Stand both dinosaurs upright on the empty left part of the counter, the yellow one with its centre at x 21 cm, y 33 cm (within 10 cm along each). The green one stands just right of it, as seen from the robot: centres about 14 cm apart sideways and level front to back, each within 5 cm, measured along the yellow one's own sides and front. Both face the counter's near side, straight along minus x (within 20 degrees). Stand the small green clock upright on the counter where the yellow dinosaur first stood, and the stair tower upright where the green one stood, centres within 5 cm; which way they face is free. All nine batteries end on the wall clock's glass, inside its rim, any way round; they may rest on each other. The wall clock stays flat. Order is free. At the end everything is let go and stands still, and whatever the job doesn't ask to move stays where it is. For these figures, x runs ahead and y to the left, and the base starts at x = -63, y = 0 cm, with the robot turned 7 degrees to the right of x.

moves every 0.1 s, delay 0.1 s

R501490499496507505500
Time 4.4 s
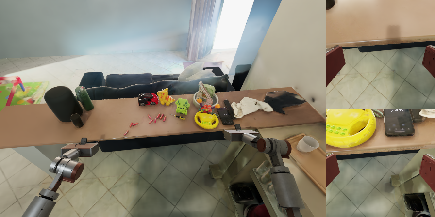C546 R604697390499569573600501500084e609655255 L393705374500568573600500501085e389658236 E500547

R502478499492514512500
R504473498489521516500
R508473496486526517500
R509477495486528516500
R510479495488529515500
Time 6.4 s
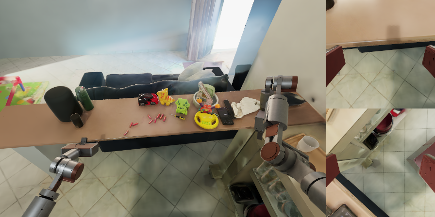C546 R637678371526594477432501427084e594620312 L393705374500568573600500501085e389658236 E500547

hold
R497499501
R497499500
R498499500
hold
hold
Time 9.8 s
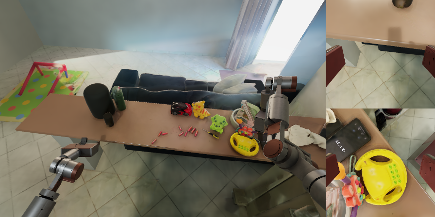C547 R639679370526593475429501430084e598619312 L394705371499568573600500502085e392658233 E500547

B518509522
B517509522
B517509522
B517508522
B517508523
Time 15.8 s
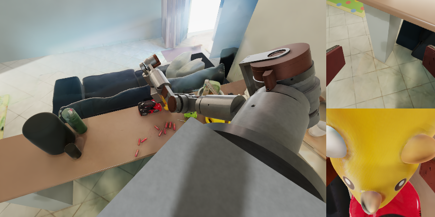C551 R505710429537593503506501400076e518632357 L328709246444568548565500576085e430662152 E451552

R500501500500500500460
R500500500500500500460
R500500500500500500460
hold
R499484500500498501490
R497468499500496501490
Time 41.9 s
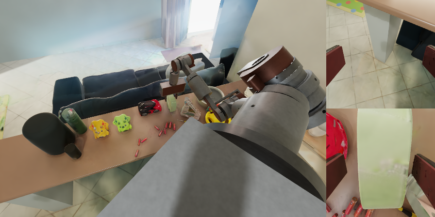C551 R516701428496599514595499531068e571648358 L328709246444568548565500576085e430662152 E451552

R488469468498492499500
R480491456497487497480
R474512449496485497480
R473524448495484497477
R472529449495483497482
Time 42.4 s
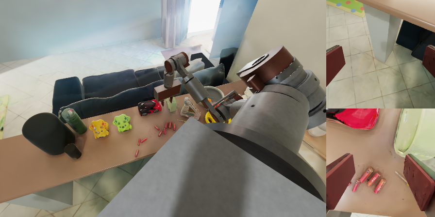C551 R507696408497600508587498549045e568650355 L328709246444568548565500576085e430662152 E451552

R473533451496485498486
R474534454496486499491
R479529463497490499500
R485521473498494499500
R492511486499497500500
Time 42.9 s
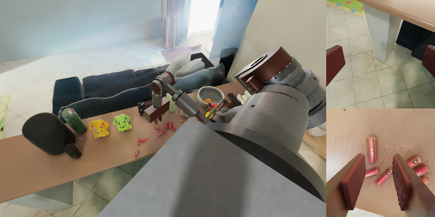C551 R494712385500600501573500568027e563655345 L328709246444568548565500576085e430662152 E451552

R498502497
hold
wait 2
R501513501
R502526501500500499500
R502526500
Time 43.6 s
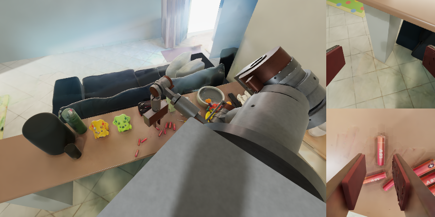C551 R493717383499600500572500569027e563656343 L328709246444568548565500576085e430662152 E451552

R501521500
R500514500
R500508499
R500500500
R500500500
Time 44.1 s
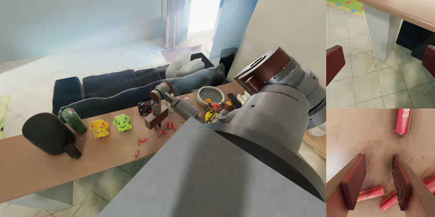C551 R494725384500600500572499569027e563657341 L328709246444568548565500576085e430662152 E451552

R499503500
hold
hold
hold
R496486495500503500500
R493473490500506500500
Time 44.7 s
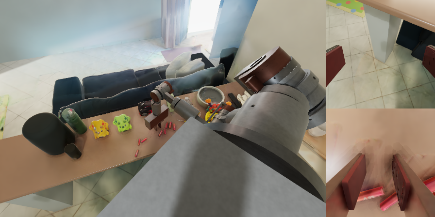C551 R494724383500600500572500569027e562657340 L328709246444568548565500576085e430662152 E451552

R480477469500518500500
R467484452500530500500
R464491447500534501500
R464494447500535501500
R464496446499535500500
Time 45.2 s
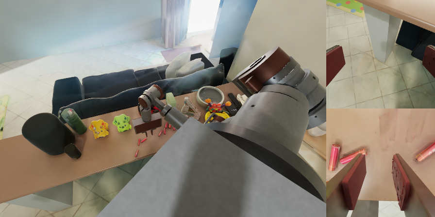C551 R480715364500600501596500527027e550659326 L328709246444568548565500576085e430662152 E451552

R462496444499534501500
R470497455500524501500
R476498463499514500500
R488499481499507500500
R497500495
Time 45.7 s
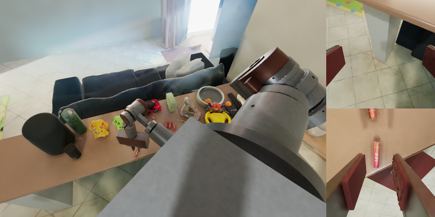C551 R466714341500600500598500481027e536657306 L328709245444568548565500576085e430662152 E451552

hold
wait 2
R499516501501501500500
R499532503501502499500
R501530501
R500521500
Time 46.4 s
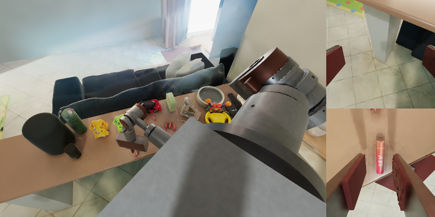C551 R465722341500600501598500479026e537657305 L328709246444568548565500576085e430662152 E451552

R500511500500500500474e506502508
R500503500500500500474e506502510
R501500502500500500491
R501499501500500500491
R500500500500500500491
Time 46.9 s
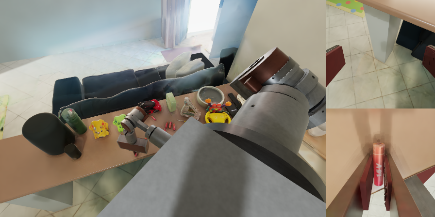C551 R465726341500600501598500479009e539658307 L328709246444568548565500576085e430662152 E451552

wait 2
R504484502
R506469503
R524465514
R541464523
R550471529
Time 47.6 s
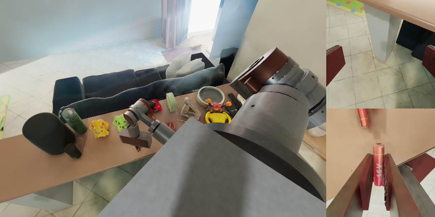C551 R472713345500600501598500478010e542659309 L328709246444568548565500576085e430662152 E451552

R551475532
R553479533
R553481534
R554482536
R554484537
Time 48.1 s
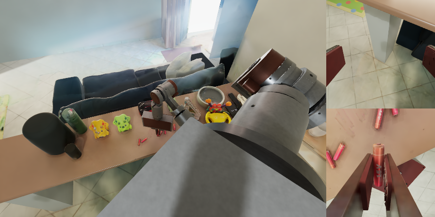C551 R500701362500600501598500478010e559661320 L328709246444568548565500576085e430662152 E451552

R554486539
R552487538
R553488540500500500491
R553489540
R552490540
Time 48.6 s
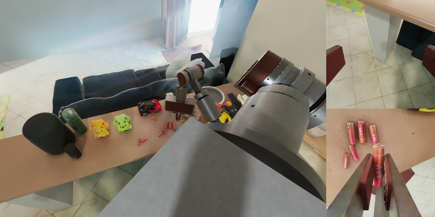C551 R528693383500600501598500479009e577658333 L328709246444568548565500576085e430662152 E451552

R553491542
R553493543500499500492
R552494543
R550495543
R551496544
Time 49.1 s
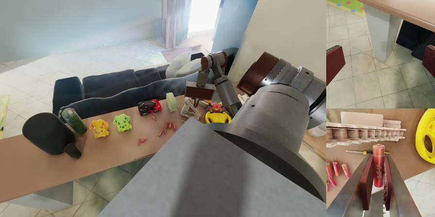C551 R556690405500600500598500480009e595650345 L328709246444568548565500576085e430662152 E451552

R551499545
R550501545
R548504545
R548507547
R545511546
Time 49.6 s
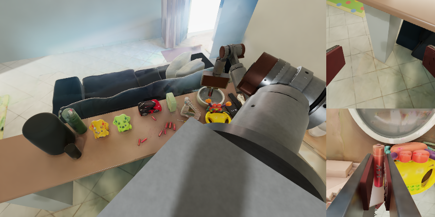C551 R582691429500600500598500480009e606639356 L328709246444568548565500576085e430662152 E451552

R545515546
R541525543501500500492
R536534541
R523541529
R513545518
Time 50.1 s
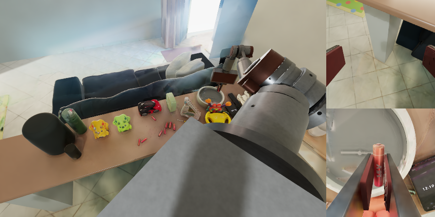C551 R602703450500600500598500481009e607630369 L328709246444568548565500576085e430662152 E451552

R504533509
R500520501
R499509500500500500514
R499502500500500500506
hold
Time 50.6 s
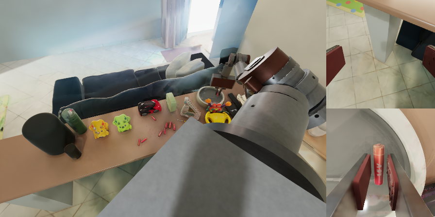C551 R606718455500600500598500480017e602627374 L328709246444568548565500576085e430662152 E451552

hold
hold
hold
R500482499
R499465498
R493455484500502500500
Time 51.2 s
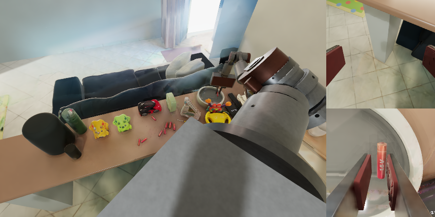C551 R605713455500600501598500481015e603628372 L328709245444568548565500576085e430662152 E451552

R486449471500503500500
R478462457499503499500
R472473451499504499500
R465483449500505500505
R462490449500505500505
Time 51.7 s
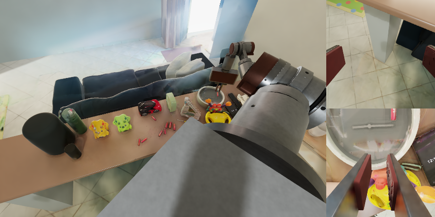C551 R594692436501600501596500473016e610635359 L328709246444568548565500576085e430662152 E451552

R459497449499505500500
R456500451500505500500
R453504454500505500505
R450506455499506500505
R450508458499506500505
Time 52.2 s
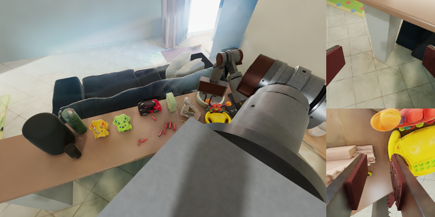C551 R570691410501600501593500462024e603647343 L328709246444568548565500576085e430662152 E451552

R448510459500506500500
R446512462500506500500
R444514464500505501500
R443515467500505501505
R442516469500505500505
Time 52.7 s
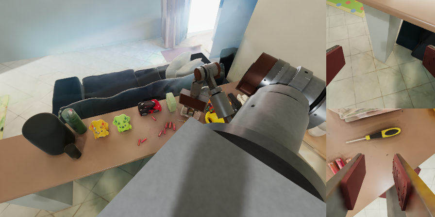C551 R545696391501600500588500453028e587656332 L328709246444568548565500576085e430662152 E451552

R440517473500505500500
R440518475499504500500
R440520477499503501500
R440522481500504501500
R452521487
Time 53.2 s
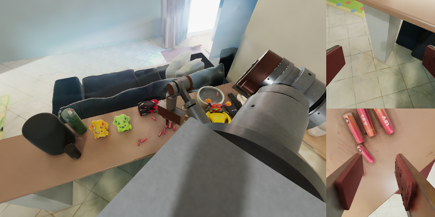C551 R511707376500600500583500444032e563661322 L328709246444568548565500576085e430662152 E451552

R465519492500501500500
R483510496e485499493
R496501498e494499496
R499500499
hold
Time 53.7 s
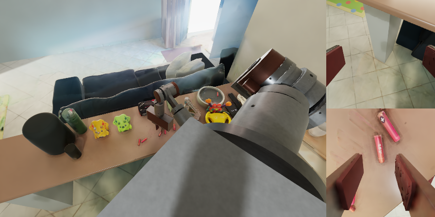C551 R499714373500600500581500442032e554660318 L328709246444568548565500576085e430662152 E451552

hold
R500516499500505500500
R499533498500509500500
R500530498500505500500
R500522499
R501511499500501500468
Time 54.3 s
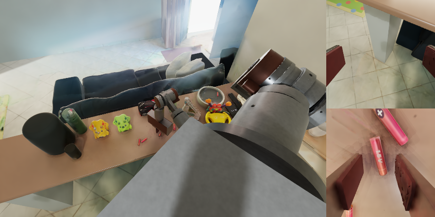C551 R498724373500600500577500436032e554660315 L328709246444568548565500576085e430662152 E451552

R501503499500501500468
R500500500500500500487
R499500500500500500491
R500500500500500500491
R500500500500500500492
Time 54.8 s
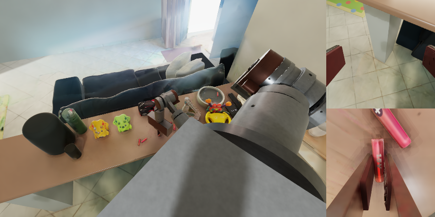C551 R499726373500600500577500436009e555661314 L328709246444568548565500576085e430662152 E451552

R504488500
R508476501
R528473504500498500492
R545473506500496500492
R555475510500495500492
R556476514500495500492
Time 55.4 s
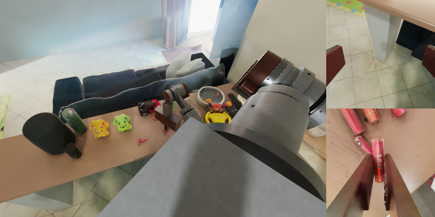C551 R509715374500600501578500438009e561661316 L328709246444568548565500576085e430662152 E451552

R556478517500495499492
R556479519500494499491
R555480522500493500491
R556481525500493500491
R554482528500493500491
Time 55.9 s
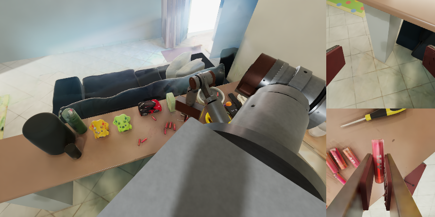C551 R542702385500600500586500449009e585658325 L328709246444568548565500576085e430662152 E451552

R552483530501493500491
R552485533501493500491
R552487535500493499491
R549489538500493499492
R548491540500493500492
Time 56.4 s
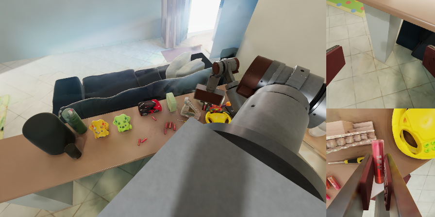C551 R569694402500600500592500462009e604649336 L328709246444568548565500576085e430662152 E451552

R546496542500494500492
R544498545501494500492
R540506545500494500492
R537512547500495500492
R531525545500495500492
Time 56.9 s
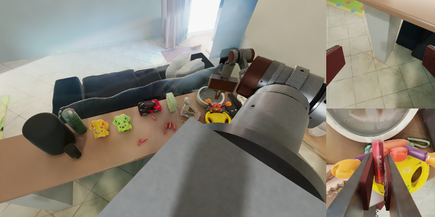C551 R593695426500600500597500474009e613639349 L328709246444568548565500576085e430662152 E451552

R525535540500495500492
R515541525500497500492
R507543513501498500492
R501531505
R500518501
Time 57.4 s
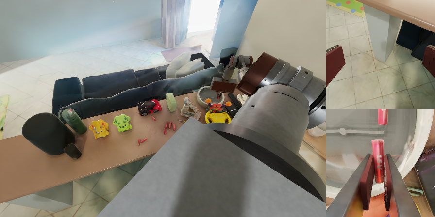C551 R602714440500600500598500481009e610636359 L328709246444568548565500576085e430662152 E451552

R499508500500500500514
R500503500500500500506
hold
hold
hold
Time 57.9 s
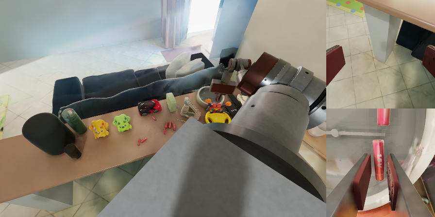C551 R602718440500600501598500481015e609636359 L328709246444568548565500576085e430662152 E451552

hold
R499484500
R499467499
R492456490500499500500
R485448482500498500500
R474458471500497500500
